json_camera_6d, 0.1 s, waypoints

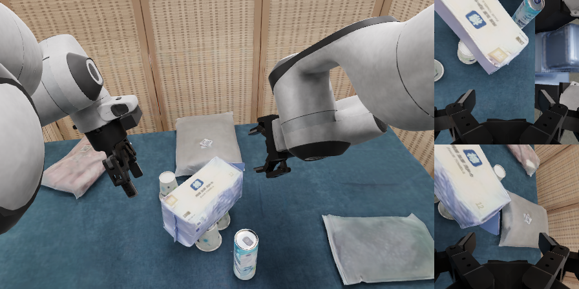R 96 17 794, -54 21 82, -13 -98 17, 85. L -183 88 709, 37 85 38, 10 36 -93, 85. Camera 771, -3 -75 -66
{"right": {"position": [0.096, 0.017, 0.794], "rotation": [-0.833, 0.010, -0.553, -0.127, -0.977, 0.173], "gripper": 0.085}, "left": {"position": [-0.183, 0.088, 0.709], "rotation": [0.923, -0.382, -0.046, 0.105, 0.363, -0.926], "gripper": 0.085}}

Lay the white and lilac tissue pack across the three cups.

{"right": {"position": [0.111, 0.005, 0.787], "rotation": [-0.836, -0.008, -0.549, -0.110, -0.977, 0.183], "gripper": 0.085}, "left": {"position": [-0.191, 0.090, 0.694], "rotation": [0.923, -0.382, -0.054, 0.096, 0.362, -0.927], "gripper": 0.085}}
